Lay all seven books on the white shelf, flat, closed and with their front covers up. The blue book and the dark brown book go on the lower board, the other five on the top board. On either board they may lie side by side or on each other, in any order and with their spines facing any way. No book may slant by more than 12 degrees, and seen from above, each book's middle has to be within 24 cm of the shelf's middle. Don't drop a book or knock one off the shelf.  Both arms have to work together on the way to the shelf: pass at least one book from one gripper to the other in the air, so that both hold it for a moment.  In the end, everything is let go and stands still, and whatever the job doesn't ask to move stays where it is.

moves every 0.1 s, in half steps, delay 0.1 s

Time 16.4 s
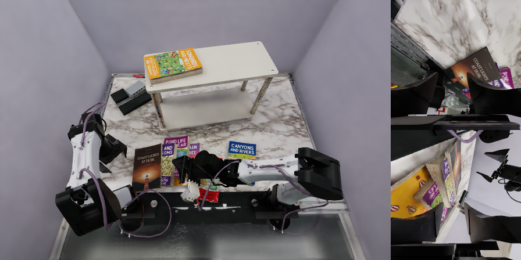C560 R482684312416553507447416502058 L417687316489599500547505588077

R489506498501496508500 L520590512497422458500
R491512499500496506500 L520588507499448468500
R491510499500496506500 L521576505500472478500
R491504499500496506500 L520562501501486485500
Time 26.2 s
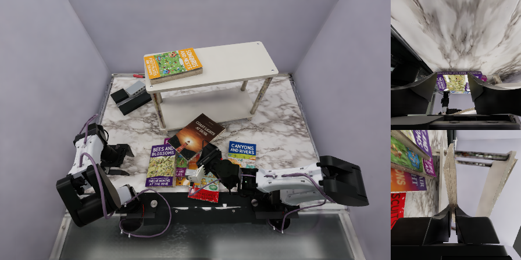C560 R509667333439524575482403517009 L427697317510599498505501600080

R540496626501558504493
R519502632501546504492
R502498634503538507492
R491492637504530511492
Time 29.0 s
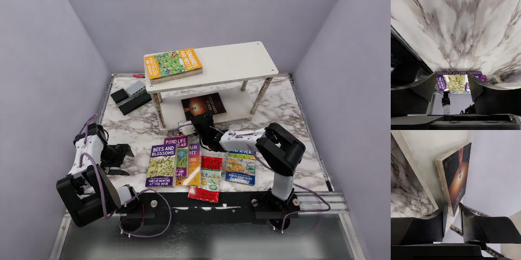C560 R513687378479547586489412546032 L427697317510599498505501600080

R529488437498510494500
R533506457495510491500
R534518472494510490500
R531522480494510490500
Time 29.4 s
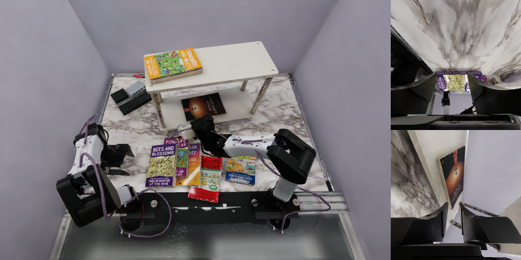C560 R513683371477545586491411545032 L427697317510599498505501600080

R527518481494510490500
R527516481495508491500
R525516482495508491500
R521514483496506491500
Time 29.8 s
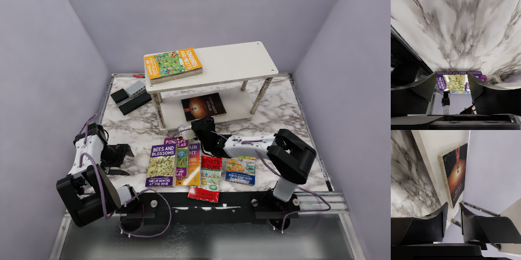C560 R514684370479547586491412546032 L427697317510599498505501600080

R515508488498504494500
R508502493
R504500499
hold
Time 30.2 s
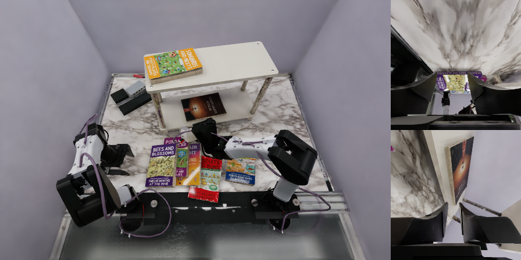C560 R517685368483549586489413547032 L427697317510599498505501600080

hold
hold
R490492474497486499500 L503496497503516497500
R484484446495472498500 L508494493507532495500
R465472387490436497509 L516484485513570489500
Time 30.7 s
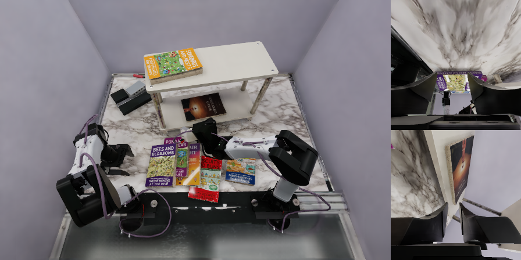C560 R517685367482549585488413547032 L427697317511599498507501600080

R446460343486406497509 L522478479520600486500
R430464325488384496512 L527474477525622482500
R418474326492374495506 L530474473529634480500
R412500343498368494509 L531474475533640479500
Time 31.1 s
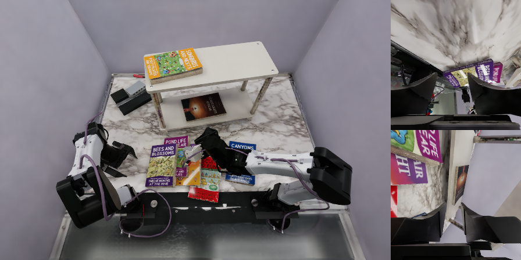C560 R512676345450550571474413542043 L430695315517599501546491588080

R409524353502364493506 L530476478536642477500
R409536370508366499510 L528480485541642478500
R405528382513370510506 L530482488543642477500
R422514414510400515500 L528486496547640478500
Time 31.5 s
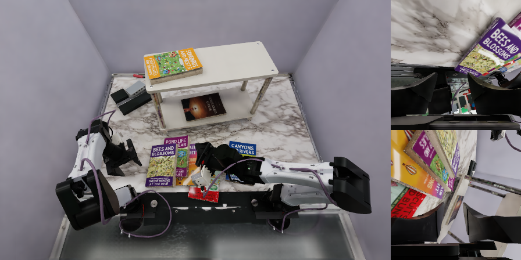C560 R502678325421552532452415521054 L433691312527596502588475540080

R442510443508428516500 L526488501551638476500
R460510462507454512500 L524490508555634475500
R474514476504470511500 L527492513559634475500
R482518486503480507500 L527496520561632474500
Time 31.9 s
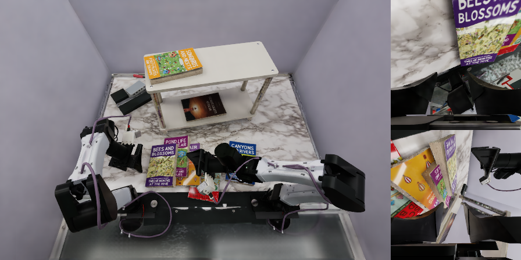C560 R496680318413548507452412504056 L436690312537593502590465473080

R486522491502486506500 L528498523565632473500
R489524494501488504500 L527502530567630474500
R490524495501490504500 L528504534571628473500
R490526495501490504500 L527514532565616473500
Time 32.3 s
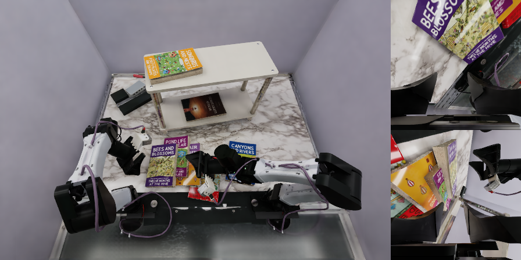C560 R495683317412547505453412502056 L438690315546589502553474419080

R490526495500490504500 L528524528558604473500
R490528495500490504500 L525546516539574479500
R490526495500490504500 L524566506525552482500
R490522495501490504500 L519566499514528486500
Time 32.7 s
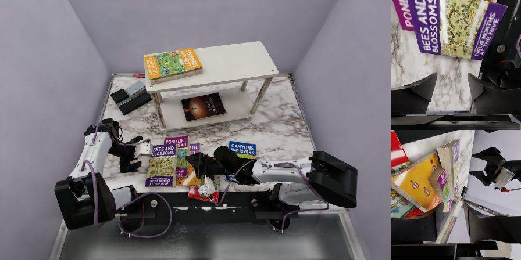C560 R495686317412547505453412502056 L440693320554584500508495400080

R490518497501490504500 L515556501508516488500
R490510497501490504500 L512536504507508491500
R492510497500490504500 L513522501503504490500
R494510496499490503500 L514516497501502491500
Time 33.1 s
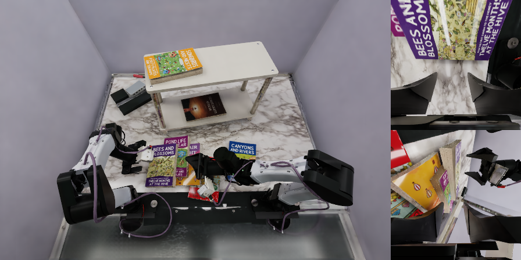C560 R495687317411546505454411501056 L441699320555584499499500400080

R494510496499490503500 L515514490496502491500
R494512496498490501500 L515514488496502491500
R493512494500490500500 L516514485494502490500
R494512496500492500500 L514512486495500491500
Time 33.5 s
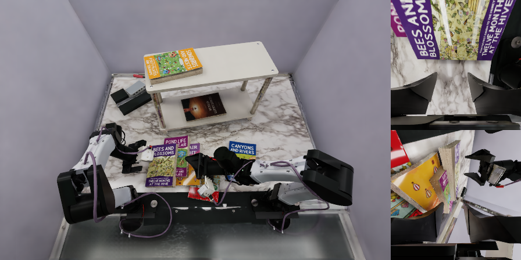C560 R495687317411546504454411501056 L441700321555583500498501400080

R496504495501494502500 L510506492497500493500
R497498497 L506502498
hold
hold
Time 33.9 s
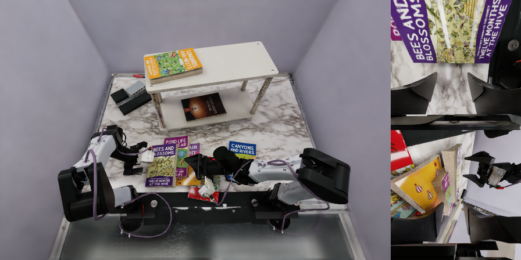C560 R494688316411545501455411499056 L443701320558581498498500400080

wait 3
R498508501 L499506498
R496512501 L502510499
R490522502 L506520500
R485530501 L511526502
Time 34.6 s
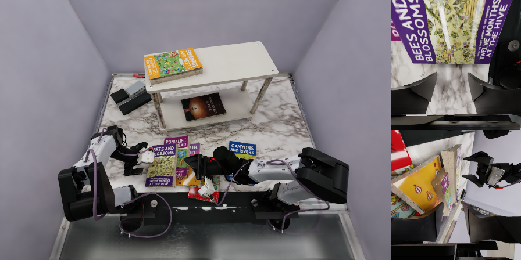C560 R493689316411545501455411499056 L443702319559581498498500400080

R485526501 L520522503
R488516502503502503500 L528514506
R490502502504502505500 L535500508
R493494503504502505500 L540492508
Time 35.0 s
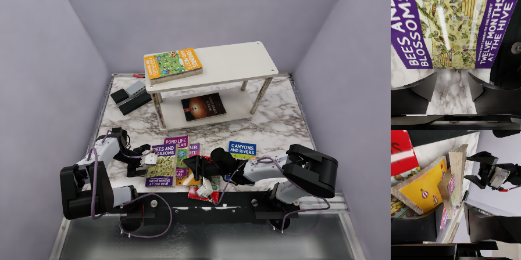C560 R492694317411546500454411500056 L446706318559581497496499400080

R494494502 L542486508503494501500
R496496500 L545484506503494501500
L546486504500494500500
L548486503497492499500
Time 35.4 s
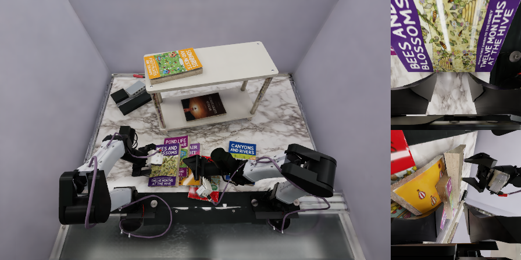C560 R492693317410544501455410499056 L452704319557582497495500400080

L548486501497492499500
L548486503499492496500
L549486505500494496500
L549486505500494496500
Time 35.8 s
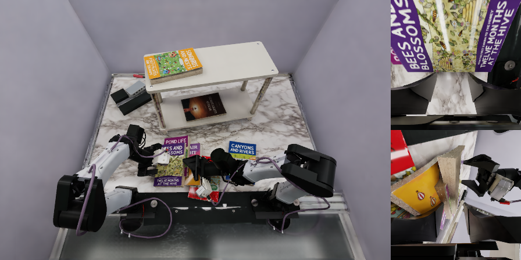C560 R492693317411545502455411499056 L458703318557582497496498400080

L552484506501494497500
L554482507503494497500
L551482510503494497500
L546482514505494496500
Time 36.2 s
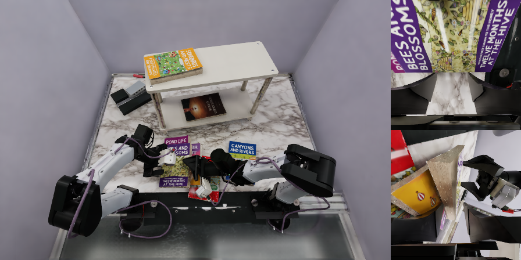C560 R492694317411545502455411499056 L464702317556583495496497400080

R500498500499500503493 L532484517507494495500
R500498500499500503493 L525484520507496495500
R500498500498500507480 L519484521509496495500
R500498500497500508485 L519484521509498495500
